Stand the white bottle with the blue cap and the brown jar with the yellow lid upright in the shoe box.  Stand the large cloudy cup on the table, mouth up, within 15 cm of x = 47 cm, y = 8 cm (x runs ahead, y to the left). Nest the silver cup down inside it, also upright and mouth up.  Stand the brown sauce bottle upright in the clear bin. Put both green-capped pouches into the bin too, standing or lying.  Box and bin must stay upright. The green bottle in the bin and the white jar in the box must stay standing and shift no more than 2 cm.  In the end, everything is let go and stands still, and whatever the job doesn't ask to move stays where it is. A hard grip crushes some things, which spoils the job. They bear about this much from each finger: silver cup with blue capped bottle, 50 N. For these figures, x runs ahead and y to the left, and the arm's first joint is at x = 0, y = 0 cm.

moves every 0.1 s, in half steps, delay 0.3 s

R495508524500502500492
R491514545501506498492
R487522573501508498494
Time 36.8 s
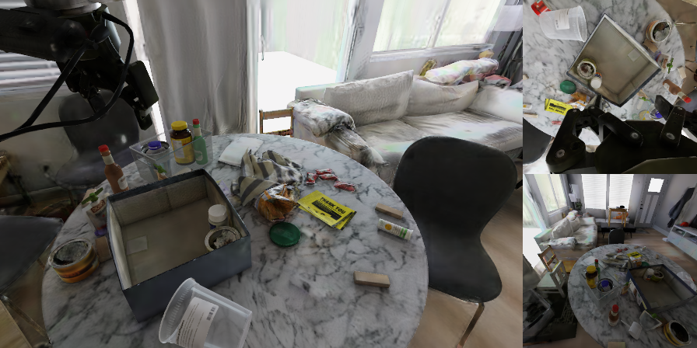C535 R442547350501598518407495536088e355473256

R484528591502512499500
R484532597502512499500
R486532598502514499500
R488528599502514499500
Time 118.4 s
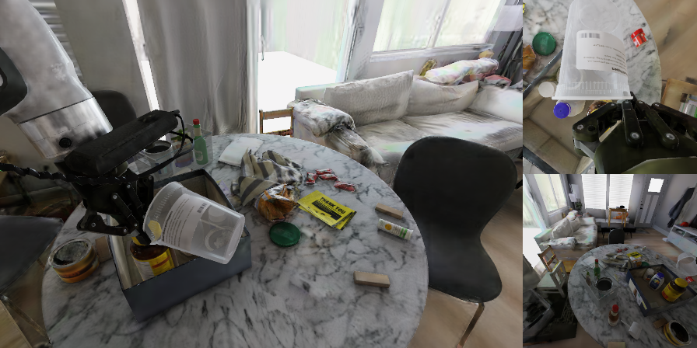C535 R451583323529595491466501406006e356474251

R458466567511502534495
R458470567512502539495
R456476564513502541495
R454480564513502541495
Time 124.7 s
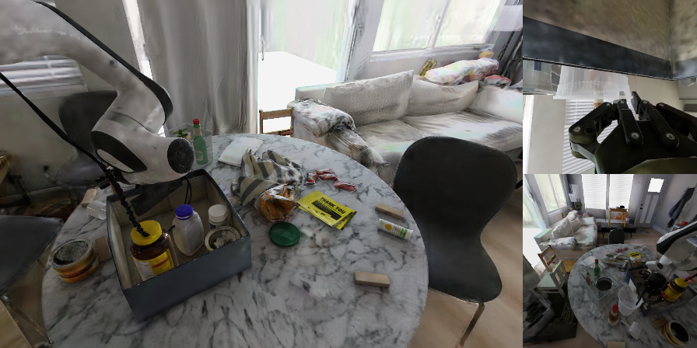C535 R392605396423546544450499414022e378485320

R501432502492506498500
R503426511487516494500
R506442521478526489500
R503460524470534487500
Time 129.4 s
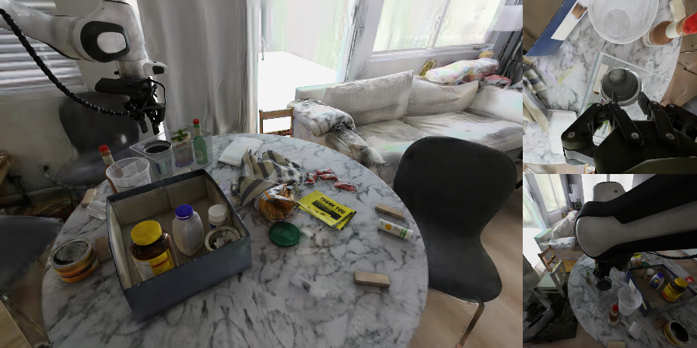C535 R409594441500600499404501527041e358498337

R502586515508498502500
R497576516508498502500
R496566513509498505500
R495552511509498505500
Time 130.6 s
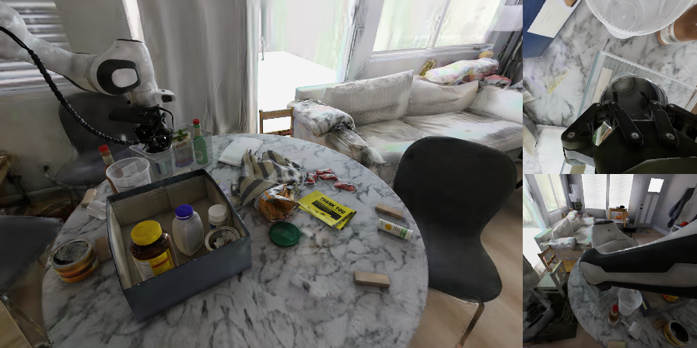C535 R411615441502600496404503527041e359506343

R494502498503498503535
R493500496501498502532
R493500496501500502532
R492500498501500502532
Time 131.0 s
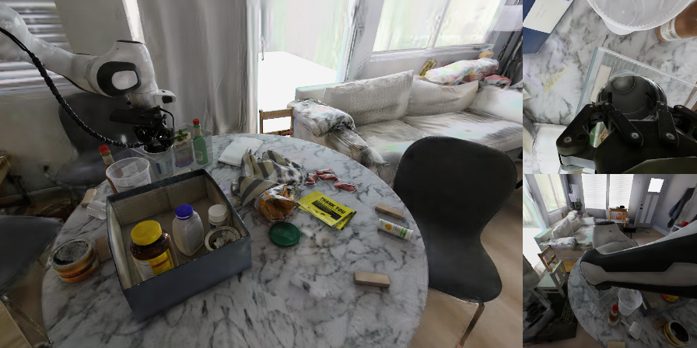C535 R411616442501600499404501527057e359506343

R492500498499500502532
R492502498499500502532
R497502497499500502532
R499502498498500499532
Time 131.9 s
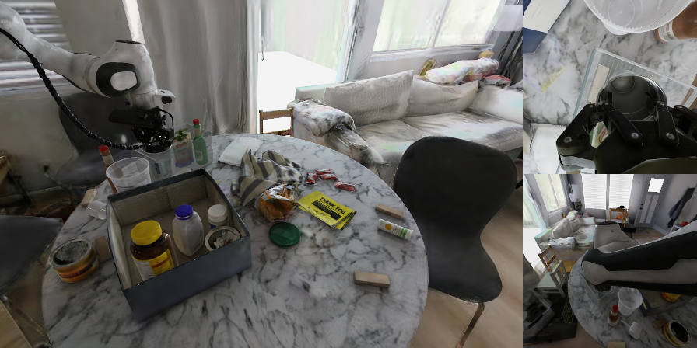C535 R410615442500600501403500526057e360504342

R506334485495502496532
R508334488495504494532
R511338491493504494532
R513388491494506492532
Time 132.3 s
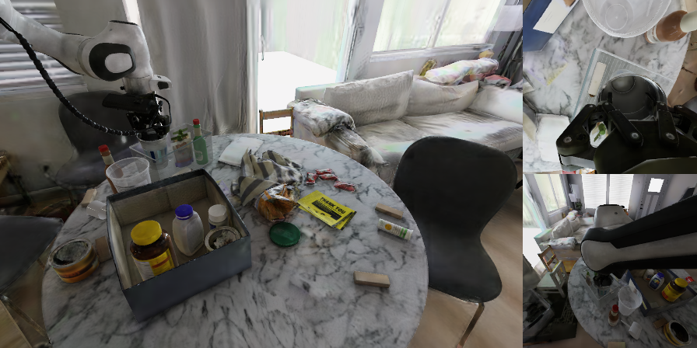C535 R408601442498600502403497524057e361499337

R514434494492506491532
R516474494493506490532
R518492495491506489532
R520494495491504489532
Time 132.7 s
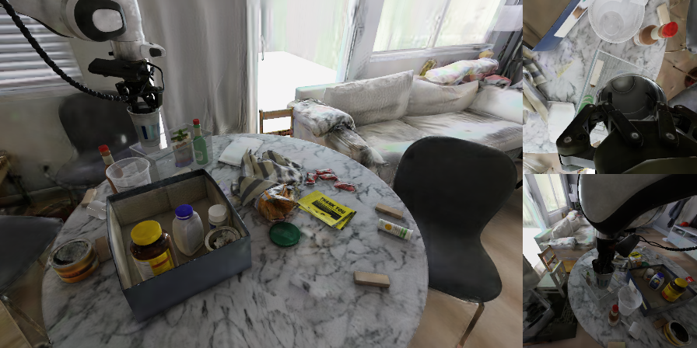C535 R407581442496600503403495524057e362492331

R520494497493504490532
R516492501495504490532
R513494504496502493532
R507496504497502495532
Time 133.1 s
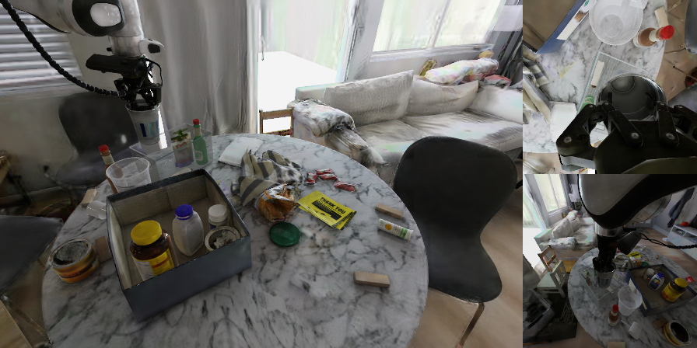C535 R408579441496600502403496525057e362491331

R505498504499500498532
R503500503500500500532
R502500501500500500532
R501500498499500502532
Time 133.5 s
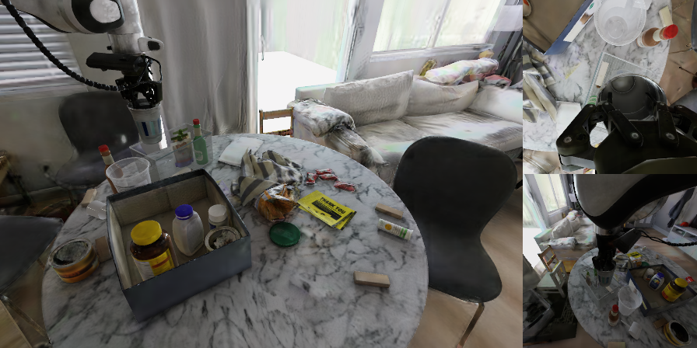C535 R409578441500600500403500526057e362492332

R499500498501500502532
R498500499501500502532
R498500499501500502532
R493494475501500502532
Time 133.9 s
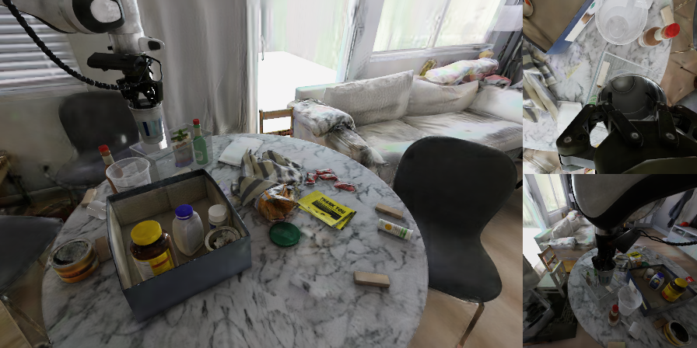C535 R410578441501600499404501526057e362493332

R487490450501500502532
R481490424501500502532
R472488402501500502532
R464490394505500504532
R458494388505498504532
R457498390507498504532
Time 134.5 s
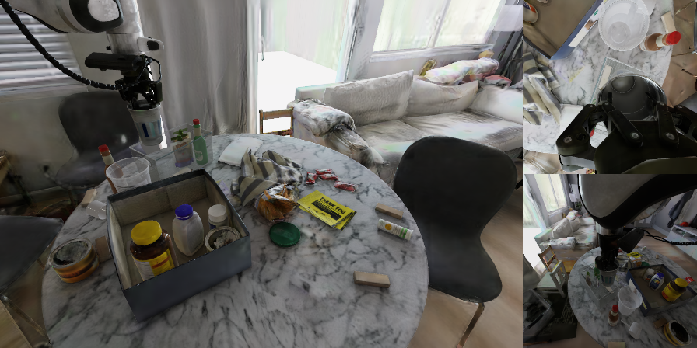C535 R410577436502600497404502527057e362490329

R457500398507498506532
R459502413507498506532
R463504427508498507532
R468504439509498505532
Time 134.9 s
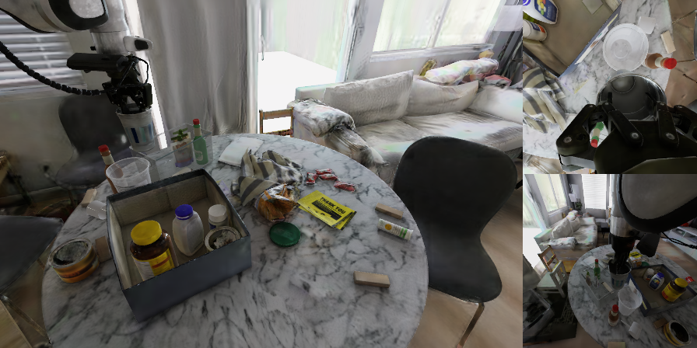C535 R408576423503600496404504527057e362481317

R473504450507498504532
R474504459507498504532
R477504466508498502532
R477504470508498502532
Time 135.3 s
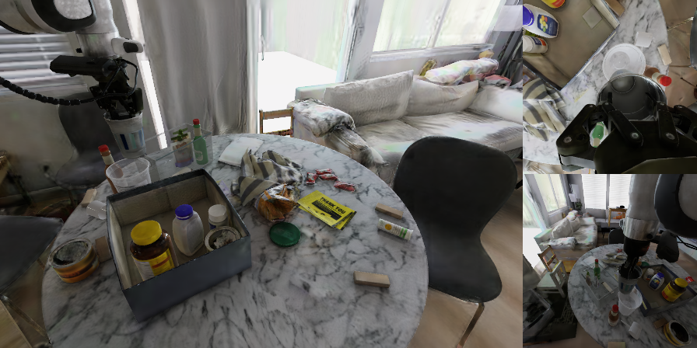C535 R406575413501600497404502527057e365476307

R477504472506498502532
R477504472506498502532
R480502477508498502532
R480502484508498502532
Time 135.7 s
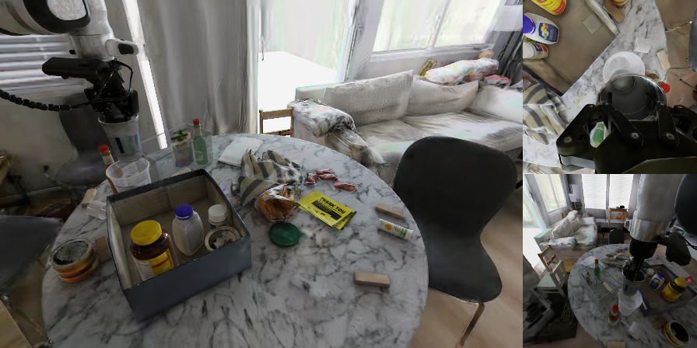C535 R405576409501600497404502527057e367474302

R481502488508498502532
R481502492506498502532
R481504494506498502532
R483504495506498502532
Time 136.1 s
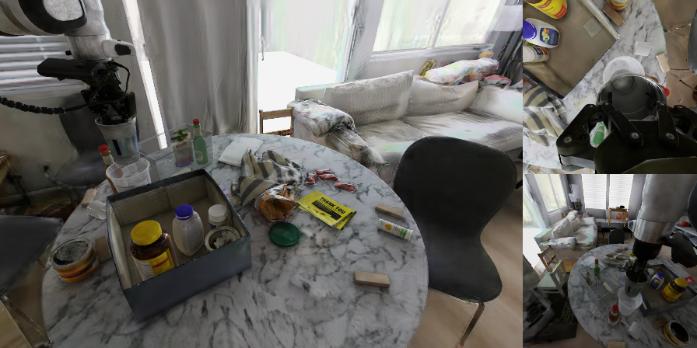C535 R404575407501600497404502527057e369474299

R485504496506498502532
R489502495504498501532
R495498496502500501532
R498498499502500501532
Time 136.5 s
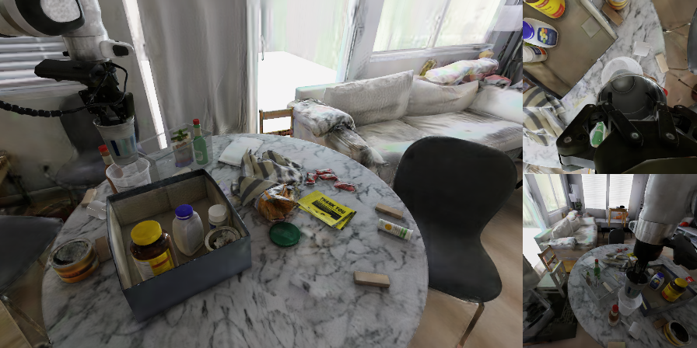C535 R403576406501600498404501527057e369473297

R501498502500500500532
R503500503500500500532
R503502503498500499532
R503502503498500499532
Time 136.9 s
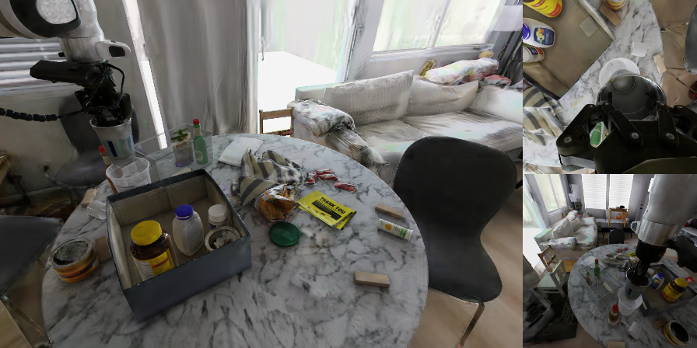C535 R401576405500600500404500526057e370473295

R503502503498500499532
R503502503498500499532
R503502503498500499532
R503502503498500499532
R503502503498500499532
R503500503500500500532
R503500503500500500532
R501498502500500500532
R501498502500500500532
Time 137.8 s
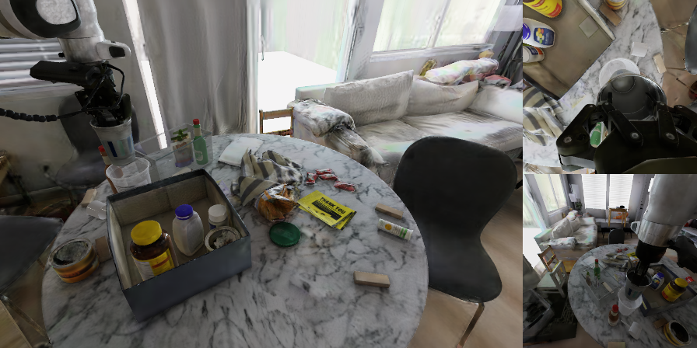C535 R401576405500600500404500526057e370473295

R502498501500500500532
R500500500500500500532
R501500498500500500532
R499500498499500502532
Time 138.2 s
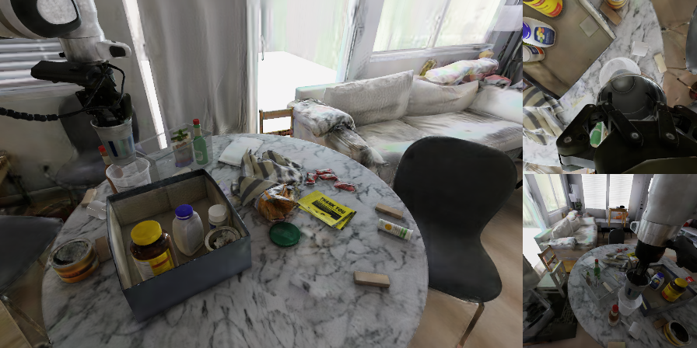C535 R402576406500600500404500526057e370473296

R498500499499500502532
R498520501499500502532
R497540503499500502532
R498568506500498500532
R500590508502498501532
R500598508502498499532
R501602504502498499532
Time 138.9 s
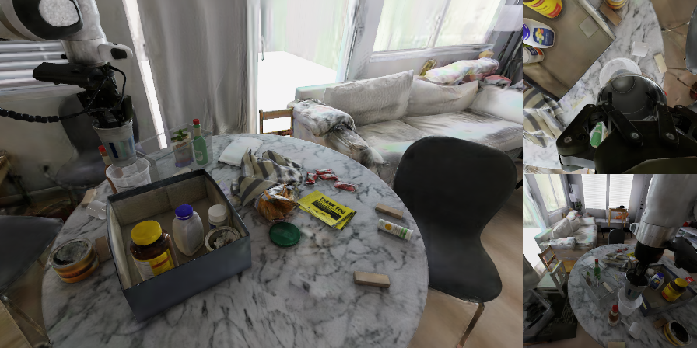C535 R402578406500600499404500527057e369473297

R501598504502498499532
R501586502502500501532
R501576502504500501532
R502562501504500499532
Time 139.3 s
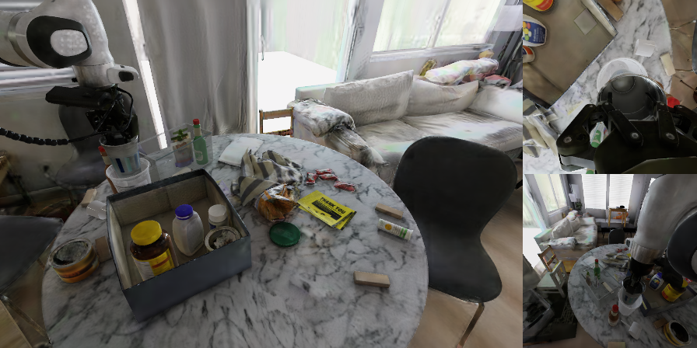C535 R402591407500600498404501527057e366475305

R502552499504498499532
R499544496504498499532
R499538496506498502532
R499528498506498502532
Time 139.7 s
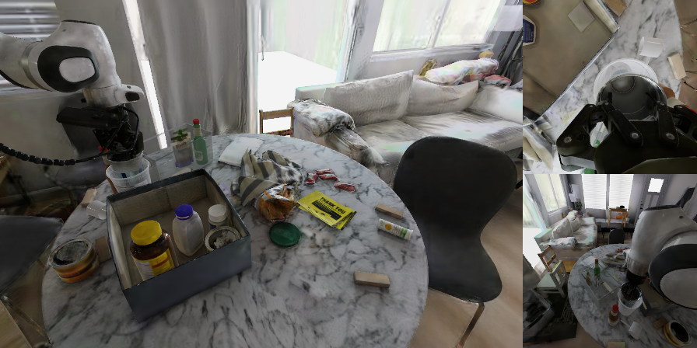C535 R402603407500600498404501527057e363478311

R499524496506498502532
R499520496504500501532
R499520496504500499532
R499520498504500499532
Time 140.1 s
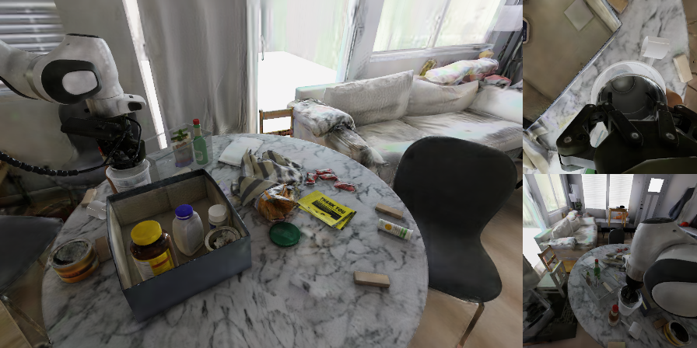C535 R402608406500600498404501526057e362480315

R499520498506498500532
R499520498506498502532
R499514496506498502532
R501508496504500499532
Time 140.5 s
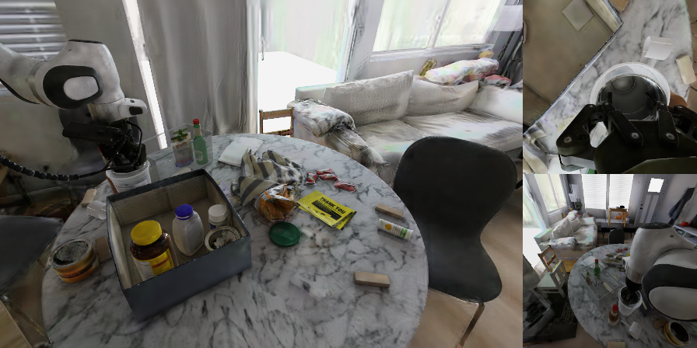C535 R402611406500600497404501527057e362481316

R501502498504500499487
R499500498504500499487
R499500498504500499487
hold
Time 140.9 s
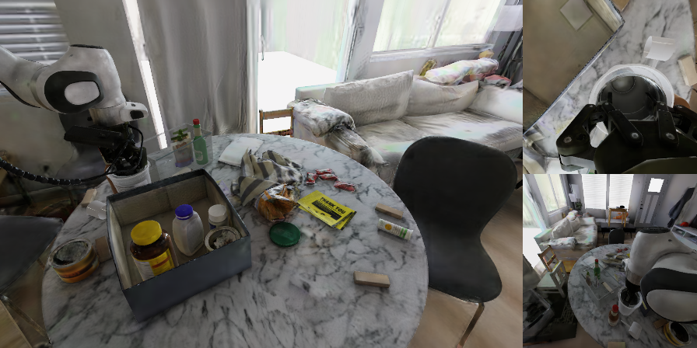C535 R402613406500600498404501526057e362481317

hold
R497498497504500501489
R495496496
R494494498
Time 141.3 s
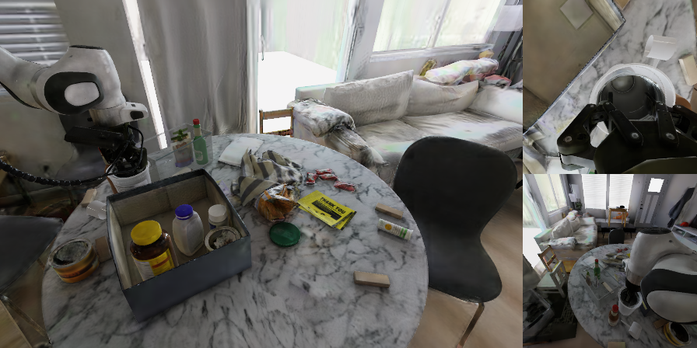C535 R402614406501600498404501526049e362481317

R500500500500500500500
hold
hold
hold
